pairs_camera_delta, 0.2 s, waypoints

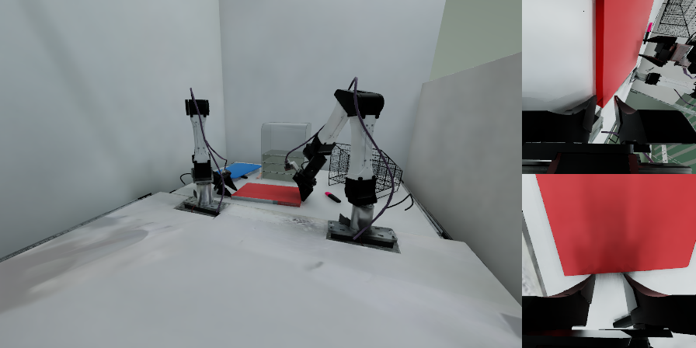R 193 99 969, -48 79 38, 31 -26 92, 54. L -132 84 1006, 87 48 10, 49 -83 -26, 33. Camera 399, 0 -96 -29

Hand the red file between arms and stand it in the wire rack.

R: position x=-6 y=-3 z=+1 rotation rx=+0.7 ry=-0.7 rz=+1.1 grip=+1 | L: position x=+16 y=-19 z=+3 rotation rx=+0.6 ry=+0.5 rz=-10.7 grip=+1
